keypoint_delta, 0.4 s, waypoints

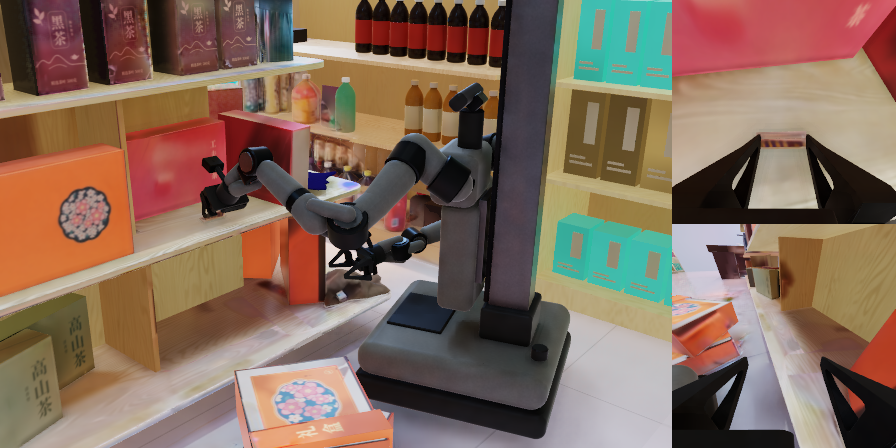R 11 835 1911, -86 19 -46, -47 1 88, 89. L -308 616 1782, -46 68 57, 77 -1 64, 55. Base. Camera 1002, 0 34 94, 100 0 0

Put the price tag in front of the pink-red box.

R500500500502500496498500504 L500500497517501514480500481
